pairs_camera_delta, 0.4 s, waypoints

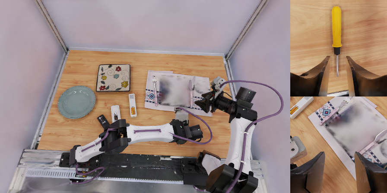R 263 11 805, -66 -39 64, 71 -61 35, 46. L 184 191 898, 19 -8 98, 98 1 -19, 27. Camera 937, 1 -47 -88

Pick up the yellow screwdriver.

R: grip=-1 | L: position x=+1 y=-2 z=-2 rotation rx=+1.1 ry=-1.2 rz=-0.3 grip=-1
